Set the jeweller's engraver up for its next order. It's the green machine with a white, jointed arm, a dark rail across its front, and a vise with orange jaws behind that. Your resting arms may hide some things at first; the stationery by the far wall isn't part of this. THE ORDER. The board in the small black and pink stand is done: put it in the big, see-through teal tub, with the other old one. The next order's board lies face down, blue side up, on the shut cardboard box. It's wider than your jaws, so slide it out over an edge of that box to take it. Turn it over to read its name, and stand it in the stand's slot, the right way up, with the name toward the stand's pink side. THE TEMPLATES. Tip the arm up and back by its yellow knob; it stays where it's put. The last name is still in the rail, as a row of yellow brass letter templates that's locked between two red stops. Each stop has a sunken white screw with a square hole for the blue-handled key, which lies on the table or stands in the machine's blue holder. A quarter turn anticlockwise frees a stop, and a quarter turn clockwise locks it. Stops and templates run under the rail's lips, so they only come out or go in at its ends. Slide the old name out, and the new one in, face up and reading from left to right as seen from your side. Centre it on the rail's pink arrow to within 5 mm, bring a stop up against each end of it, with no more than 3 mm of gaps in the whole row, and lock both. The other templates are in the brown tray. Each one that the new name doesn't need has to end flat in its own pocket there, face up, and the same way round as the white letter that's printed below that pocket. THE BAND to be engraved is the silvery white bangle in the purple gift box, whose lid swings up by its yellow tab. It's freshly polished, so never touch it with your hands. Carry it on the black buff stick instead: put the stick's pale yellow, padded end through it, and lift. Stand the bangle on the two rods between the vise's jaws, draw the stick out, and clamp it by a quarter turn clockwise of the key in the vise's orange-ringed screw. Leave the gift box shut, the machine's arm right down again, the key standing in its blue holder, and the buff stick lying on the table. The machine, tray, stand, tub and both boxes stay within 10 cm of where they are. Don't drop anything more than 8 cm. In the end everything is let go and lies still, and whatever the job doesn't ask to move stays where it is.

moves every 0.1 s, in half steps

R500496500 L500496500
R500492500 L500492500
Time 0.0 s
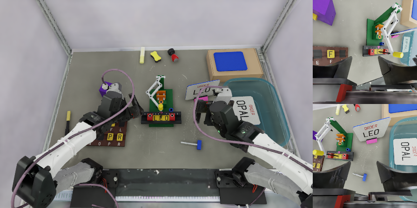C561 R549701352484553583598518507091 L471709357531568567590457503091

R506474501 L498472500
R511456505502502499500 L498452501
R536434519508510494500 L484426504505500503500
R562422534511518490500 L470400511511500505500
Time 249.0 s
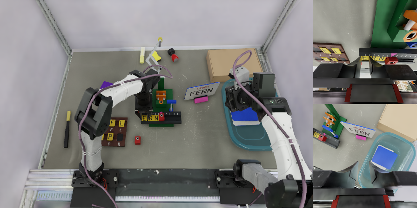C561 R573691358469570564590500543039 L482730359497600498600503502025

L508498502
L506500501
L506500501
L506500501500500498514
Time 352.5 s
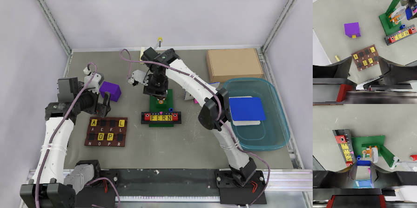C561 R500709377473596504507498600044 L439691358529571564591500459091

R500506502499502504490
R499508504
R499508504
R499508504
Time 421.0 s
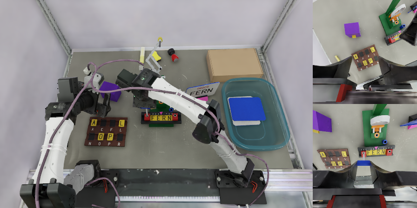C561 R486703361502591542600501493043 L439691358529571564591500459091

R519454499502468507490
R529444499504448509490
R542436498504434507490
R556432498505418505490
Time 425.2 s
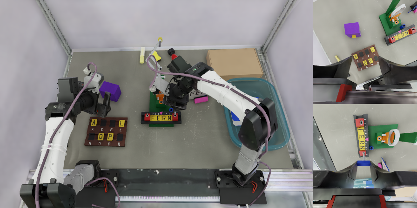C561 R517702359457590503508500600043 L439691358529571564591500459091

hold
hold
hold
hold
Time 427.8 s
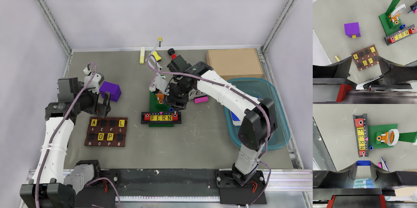C561 R517702359458591503508500600043 L439691358529571564591500459091

R501516502
R500514500
R500512500497498497490
R498512500
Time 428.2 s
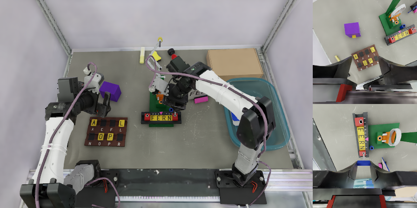C561 R517703359459591502508502600043 L439691358529571564591500459091

R500516500497498497490
R500516500495498497490
R500512500
R500510498
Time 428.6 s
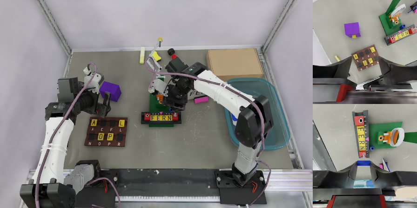C561 R516705359460592500508503600043 L439691358529571564591500459091

R500504498
hold
hold
hold
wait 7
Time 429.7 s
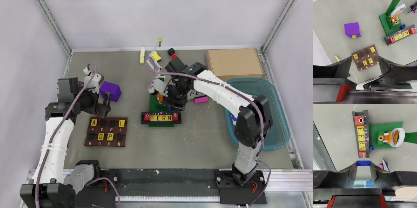C561 R516706359460592500508504600043 L439691358529571564591500459091

R500502498500500502490
hold
R501502496501500504490
R501502496502500507490
R501502496502502507490
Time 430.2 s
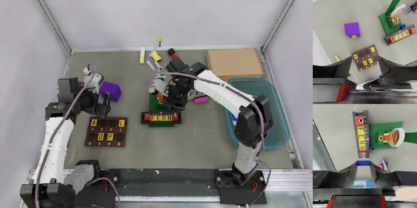C561 R517706359459591500508504600043 L439691358529571564591500459091

R499502496504500507490
R499502496504500507490
R499500496504500507490
R499500496504500507490
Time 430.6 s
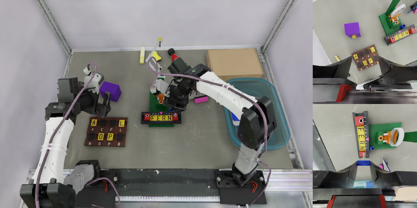C561 R517705359457590501508502600043 L439691358529571564591500459091

R497500497502500507490
R497500497502500507490
R497500497502500507490
R495500497502500507490
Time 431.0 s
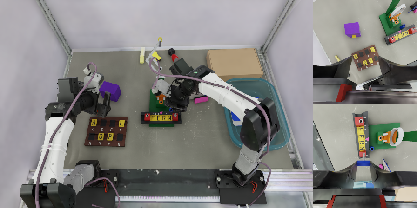C561 R518705359455589503509501600043 L439691358529571564591500459091

R494500499500500506490
R496500501
hold
hold
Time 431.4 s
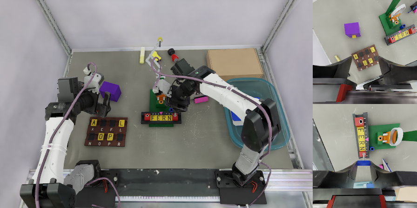C561 R518705359453588503509502600043 L439691358529571564591500459091

hold
hold
hold
hold
hold
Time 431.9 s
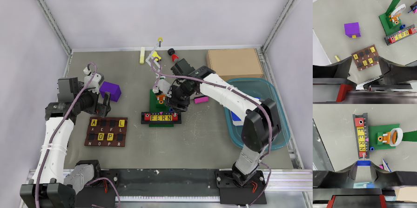C561 R517705359453588503509501600043 L439691358529571564591500459091

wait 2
R496504501501500496490
R494508500501500494490
R492510500502500492490
R489514501501500488490
R491514502501500488490
R491514502501500490490
R493514502500502492490
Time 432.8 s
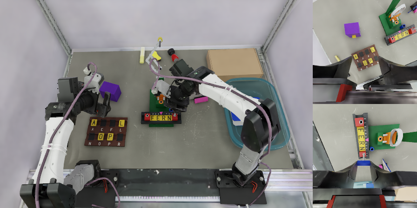C561 R517705358454589504508500600043 L439691358529571564591500459091

R493514502498506491490
R493514502498514493490
R493514504498520493490
R495514503498526493490
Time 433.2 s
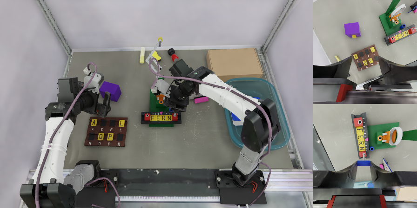C561 R517705359455589505513501599043 L439691358529571564591500459091

R495514503500530494490
R495514503500532494490
R495514503500534494490
R495514503499536496490
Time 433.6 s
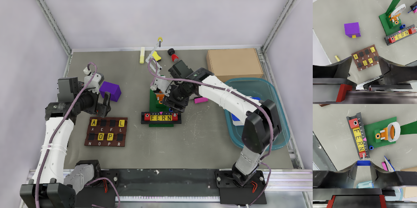C561 R517705359457589511526501596043 L439691358529571564591500459091

R495514503499536496490
R495514503499536496490
R495514503499536496490
R495514503499538496490
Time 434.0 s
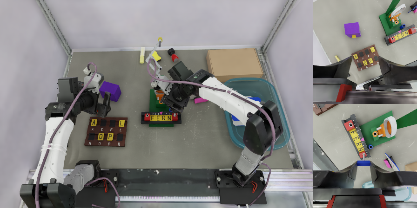C561 R517705359459590517541502591043 L439691358529571564591500459091

R496514501499538496490
R496514501499538496490
R496514501499538496490
R496514501499538496490
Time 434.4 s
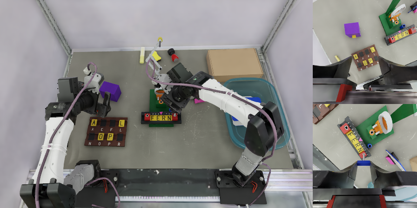C561 R517705360462590523554501584043 L439691358529571564591500459091

R496514501499538496490
R498514501499538496490
R498514501499538498490
R498514501499540498490
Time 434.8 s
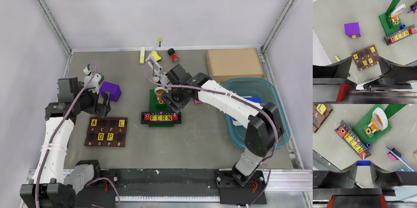C561 R517705360466590528566501575043 L439691358529571564591500459091

R498514501499540498490
R498514501499540496490
R498512501499540498490
R498514501499540498490
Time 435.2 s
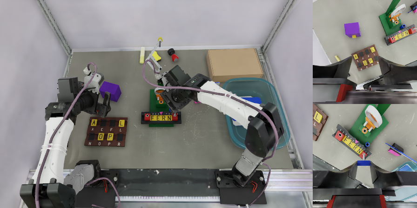C561 R517705360471590533577501564043 L439691358529571564591500459091

R498514501499540498490
R498514501499540498490
R496514501499540496490
R496514501499540496490
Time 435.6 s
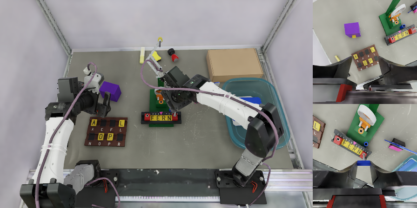C561 R517705360476590537586502551043 L439691358529571564591500459091

R496514501499540496490
R496512501499540498490
R496512501497540497490
R496514501497542497490
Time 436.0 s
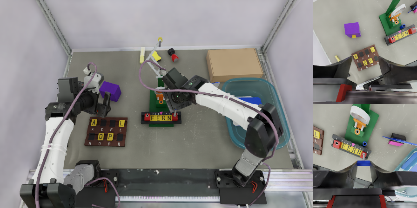C561 R518705360482589541593502538043 L439691358529571564591500459091

R495512503497542497490
R496512501497542497490
R496512501497542497490
R496512501499542498490
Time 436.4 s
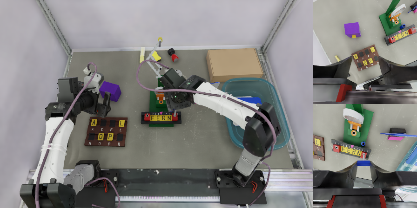C561 R518705360488590542597502523043 L439691358529571564591500459091

R496512501499542498490
R496512501499542498490
R494512500497542497490
R494512500497542497490
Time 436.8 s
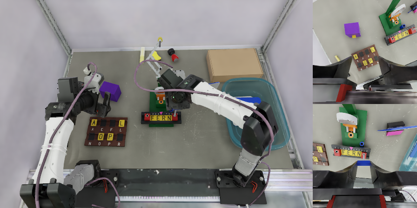C561 R518705360495590544600502508043 L439691358529571564591500459091

R494512500499542498490
R494512500499540498490
R494512500499540498490
R494512500499540498490
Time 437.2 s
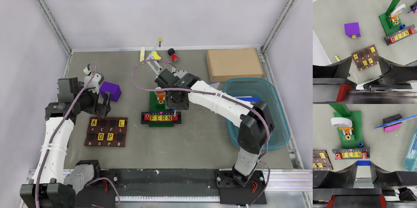C561 R518705361501590543600502492043 L439691358529571564591500459091

R494512500499538498490
R494512500499532498490
R494512500499524498490
R492512500501518496490
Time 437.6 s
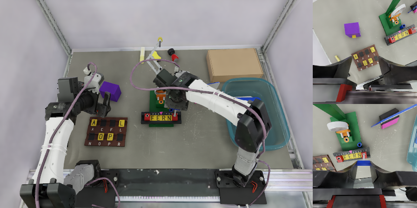C561 R519705361506590542598502481043 L439691358529571564591500459091

R492512500501512496490
R492512500501510496490
R492512500499508496490
R492512500499508496490
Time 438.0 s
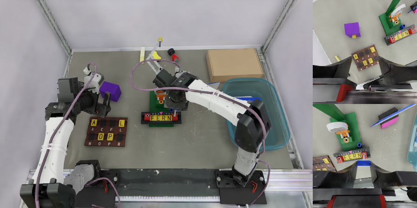C561 R519705361507590543598502479043 L439691358529571564591500459091

R492512500499508496490
R492512500499508496490
R492512500501508496490
R492512500501508496490
R492512500499508496490
R492512500499508498490
R492512500499508498490
R492512500499506498490
R492512500499504498490
R492512500500502498490
R494510500501494496490
R494510500501484496490
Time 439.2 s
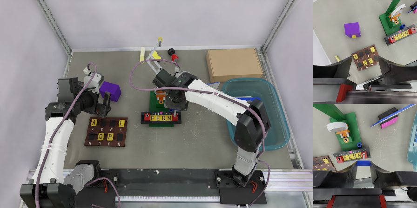C561 R519705361507590543598502480043 L439691358529571564591500459091

R496510501501476496490
R496508501500472498490
R498508501500476498490
R498508501499482498490
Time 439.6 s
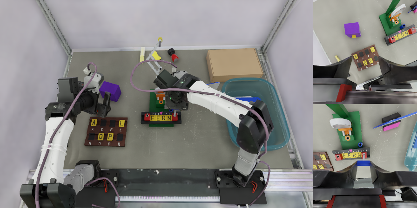C561 R518705360502590544600502492043 L439691358529571564591500459091

R498508501499490498490
R500508502
R500506502
R500504502
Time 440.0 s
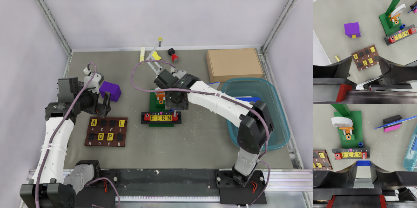C561 R518705360501590544600501495043 L439691358529571564591500459091

R500496500
R500486500
R500476500
R500466500
R500454500
R502444500
